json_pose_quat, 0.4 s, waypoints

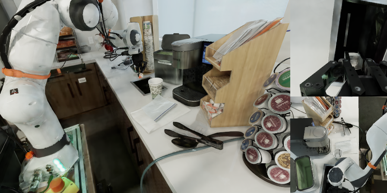R 563 369 390, 1 -2 -100, 99 12 1, 22. Camera 199 -551 762, 34 80 -49, 90 -43 -10
{"arm": {"position": [0.563, 0.369, 0.390], "rotation": [0.011, 0.664, 0.748, -0.002], "gripper": 0.022}}

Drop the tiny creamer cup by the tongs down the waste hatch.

{"arm": {"position": [0.592, 0.394, 0.303], "rotation": [-0.001, 0.643, 0.766, -0.004], "gripper": 0.000}}
